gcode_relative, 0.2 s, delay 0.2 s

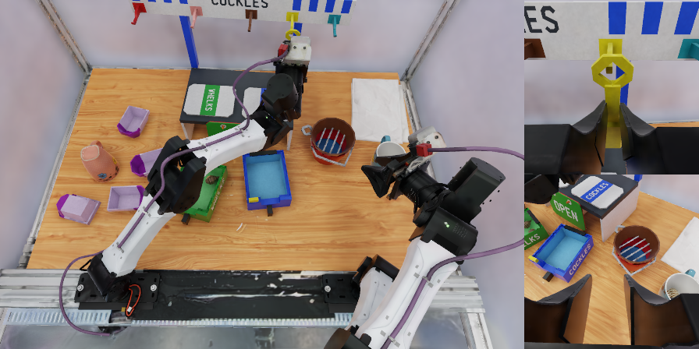R 222 -288 261, 82 53 -21, 54 -84 0, 36. L 541 -121 280, 96 -6 26, -6 -100 0, 15. Camera -112 -39 855, 46 -1 -89, 0 -100 2

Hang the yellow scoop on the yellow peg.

T1 G91 G1 X0.0 Y0.0 Z0.0 A0.0 B0.0 C0.0 S36.0
T2 G91 G1 X0.1 Y0.5 Z-0.3 A0.0 B0.0 C0.0 S0.0
